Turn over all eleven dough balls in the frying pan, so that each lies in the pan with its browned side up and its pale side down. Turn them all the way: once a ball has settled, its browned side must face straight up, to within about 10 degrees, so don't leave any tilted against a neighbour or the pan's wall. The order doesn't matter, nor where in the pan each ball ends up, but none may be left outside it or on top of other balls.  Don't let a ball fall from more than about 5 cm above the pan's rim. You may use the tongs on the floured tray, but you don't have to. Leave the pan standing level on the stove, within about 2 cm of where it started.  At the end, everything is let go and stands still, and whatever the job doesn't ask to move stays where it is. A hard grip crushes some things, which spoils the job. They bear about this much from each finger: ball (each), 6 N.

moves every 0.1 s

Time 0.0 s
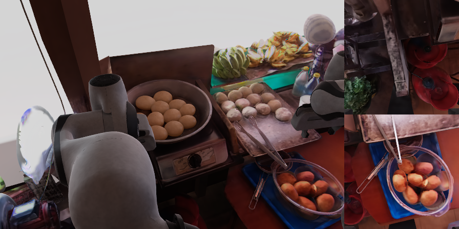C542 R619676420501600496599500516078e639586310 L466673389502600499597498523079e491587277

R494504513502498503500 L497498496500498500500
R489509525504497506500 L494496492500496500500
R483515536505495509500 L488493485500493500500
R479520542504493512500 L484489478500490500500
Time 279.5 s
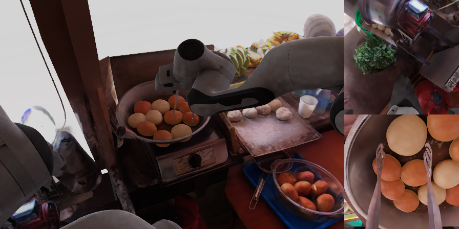C542 R512667466498588547400501494057e599592367 L425647338501600500549500587078e520604265

R498507523476511500500
R499507521475510501500
R500508520475510502500
R500508519474510504500
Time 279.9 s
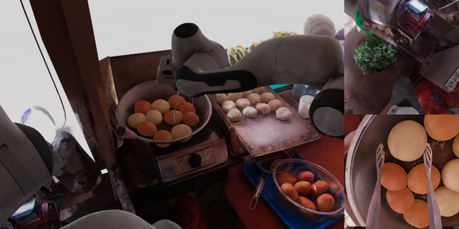C542 R514670472504596529400502507057e595597373 L425647338501600500549500587078e520604265

R501509518474510505500
R501510517474510506500
R502512516475510507500
R501514513477508508500
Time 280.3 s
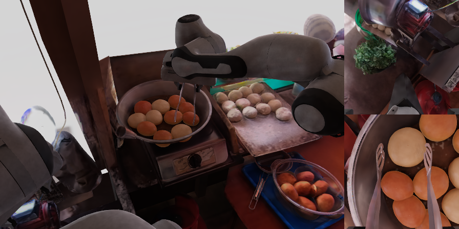C542 R518675477504600503403503524057e592605383 L425647338501600500549500587078e520604265

R499514510479506509500
R498512507482504509500
R496507504485502508500
R495503502488501508500
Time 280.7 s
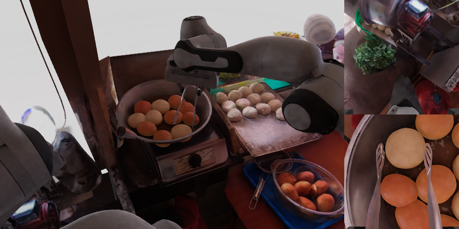C542 R520681480501599489405504531057e591612390 L425647338501600500549500587078e520604265

R494500500490499508500
R494499499490499508500
R495499499490499508500
R496500500490499508500
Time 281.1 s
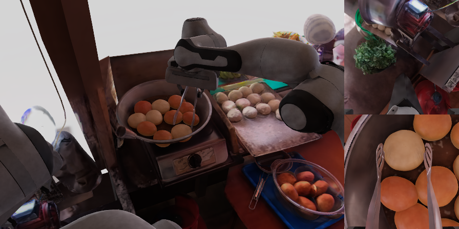C542 R520684480498599483406504533057e591615393 L425647338501600500549500587078e520604265

R496499501491498508500
R495497500493498507500
R494494499494497507500
R494491498495497507500
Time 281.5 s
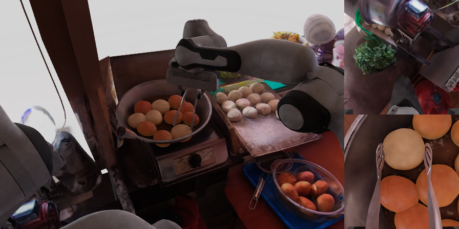C542 R520686481497598481406504534057e591617395 L425647338501600500549500587078e520604265

R494490497495497507500
R495490497495497507500
R497492499496497505500
R499495500498498503500
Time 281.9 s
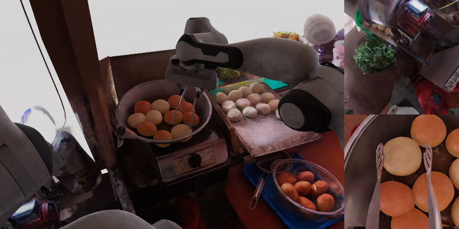C542 R519683480493597477405501532057e592617396 L425647338501600500549500587078e520604265

hold
R498501500
R498502499
R499502499
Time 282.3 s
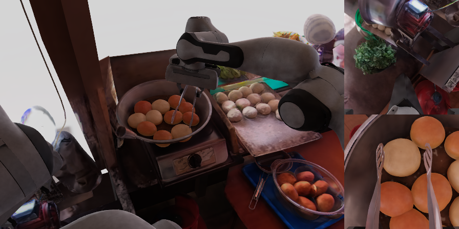C542 R518683480492597476405500531057e592617396 L425647338501600500549500587078e520604265

hold
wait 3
R499491499501498500500
R498482499502496499500
R494482499503490499500
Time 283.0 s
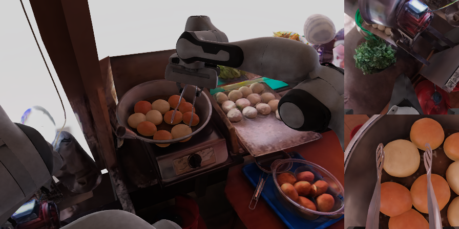C542 R518682480492597476405500530057e592618396 L425647338501600500549500587078e520604265

R490486499504485498500
R487492499505480498500
R486498500506478497500
R484502501506477497500
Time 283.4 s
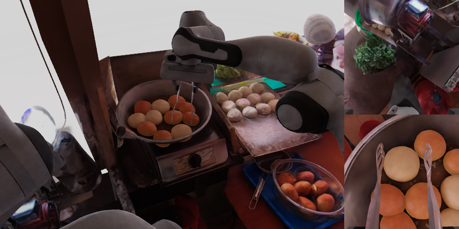C542 R514677479495597478401497511057e590620396 L425647338501600500549500587078e520604265

R484502502506477497500
R484501503506478497500
R483500504507478497500
R484499508507483497500
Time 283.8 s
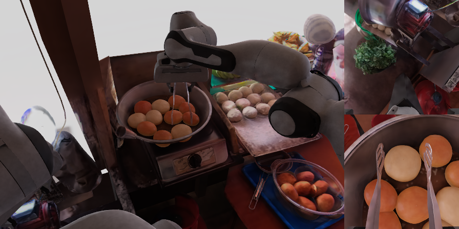C542 R509677478500598481401497489057e587625397 L425647338501600500549500587078e520604265

R484499510507487498500
R489507508505492498500
R495516505504496498500e495507500
R500523501504498497500
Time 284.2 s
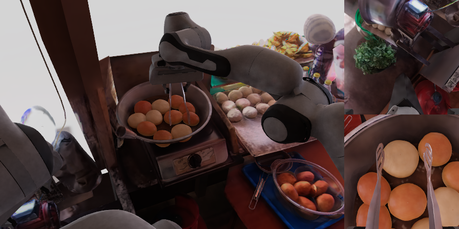C542 R505679479501598483402497481057e584631398 L425647338501600500549500587078e520604265

R502524498504498497500
R503518498504498497500
R505514496504498497500
R506510495504499497500
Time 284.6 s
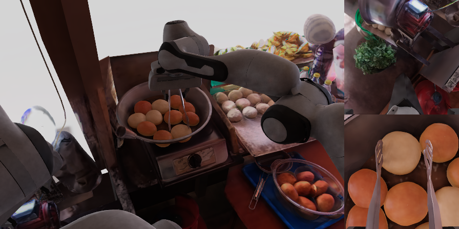C542 R504686479500599483402497481057e584631398 L425647338501600500549500587078e520604265

R507508495504499497500
R507507494503499497500
R507507494503499497500
R506507494503499497500
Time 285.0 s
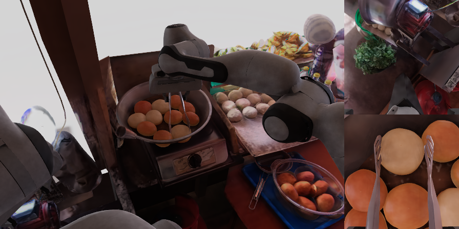C542 R505689478501599483402497481057e584629398 L425647338501600500549500587078e520604265

R505507494504499498500
R505504494504499498500
R505502495504499498500
R506499495503499497500
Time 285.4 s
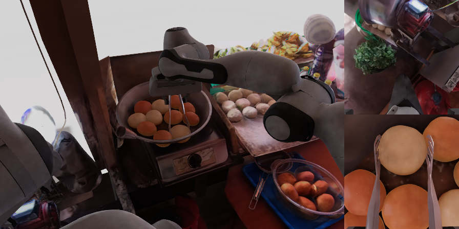C542 R505691478500599483402497481057e584628397 L425647338501600500549500587078e520604265

R506498496503499497500
R506497497503499497500
R506497497503499497500
R506499497503499497495
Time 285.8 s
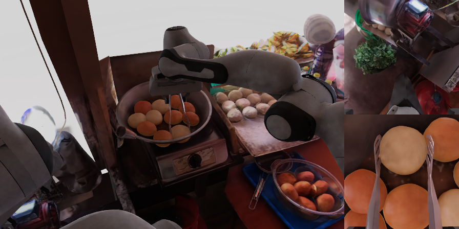C542 R505690478501599485402498481057e584627397 L425647338501600500549500587078e520604265

R505502496502499498495
R505506496500500498495
R504507497500500498495
R503506500500500499495
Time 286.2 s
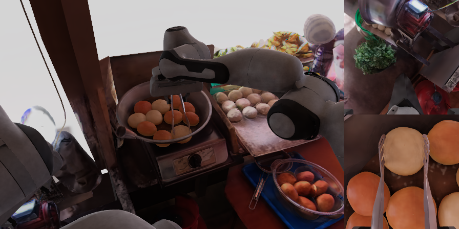C542 R506689476502599486402500480049e585624395 L425647338501600500549500587078e520604265

R501505501500500499495
R500504501499500500495
R500503500499500500509
R500502500
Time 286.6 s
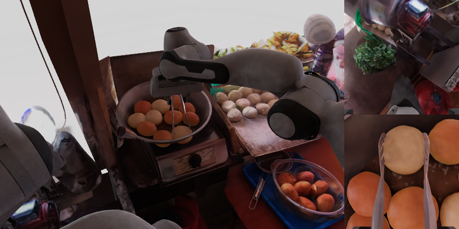C542 R506690476503599486402500480049e585624395 L425647338501600500549500587078e520604265

R499502500
R499502501
R499502501
hold
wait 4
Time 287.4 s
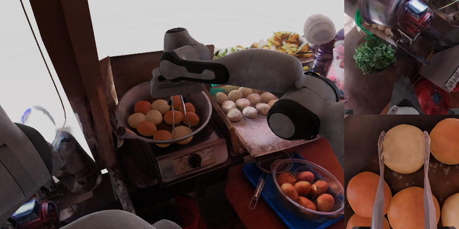C542 R507691477503599486402500480049e585624395 L425647338501600500549500587078e520604265

hold
hold
hold
R499498500
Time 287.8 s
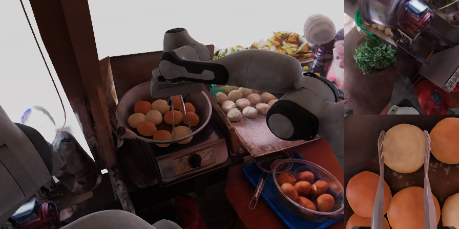C542 R507691477503599486402500480049e585625395 L425647338501600500549500587078e520604265

R499498500
R499498500
R499498500
R499498500500500500514
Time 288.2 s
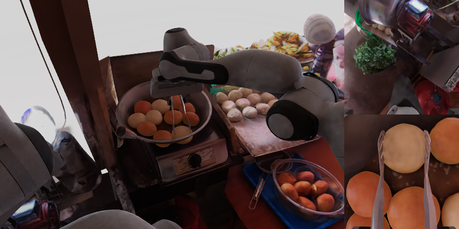C542 R507691477503599486402500480054e585625396 L425647338501600500549500587078e520604265

R499499500500500500507
R498494502
R498489503
R498483505
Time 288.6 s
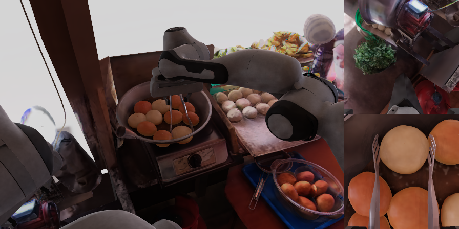C542 R506689477504599485402501480057e584626396 L425647338501600500549500587078e520604265

R498479507
R497469511
R497460515
R496462513
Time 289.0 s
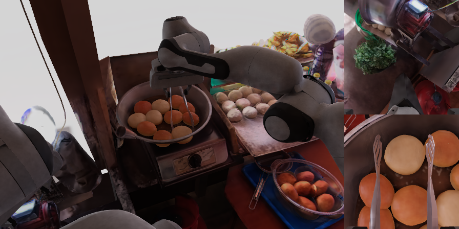C542 R507680478504599484402501479058e584629397 L425647338501600500549500587078e520604265

R496467512
R495483509
R495495507
R496501505
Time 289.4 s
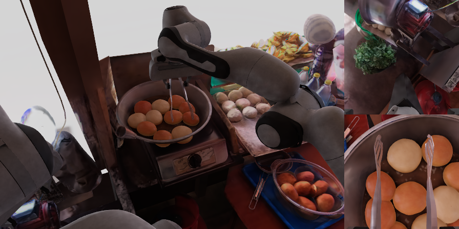C542 R506673480504599485402500479057e582639400 L425647338501600500549500587078e520604265

R497502503
R498499502
R498497501
R499497501
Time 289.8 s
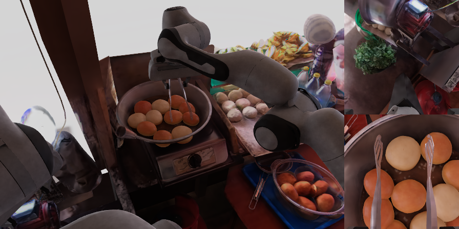C542 R505674481503599486402500479057e581641401 L425647338501600500549500587078e520604265

hold
hold
hold
hold
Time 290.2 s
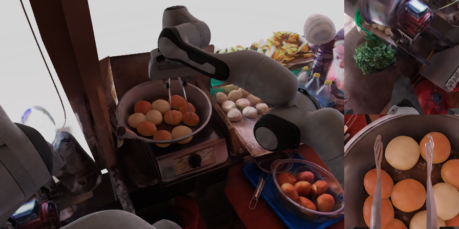C542 R505673481502599486402500480057e581641401 L425647338501600500549500587078e520604265

hold
hold
R503496496
R506492493
R511484488e518431480
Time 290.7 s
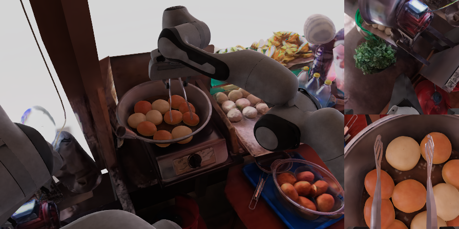C542 R505673481503599486402500480057e582639400 L425647338501600500549500587078e520604265

R516475482e524415474
R522468475
R527464471
R529466470
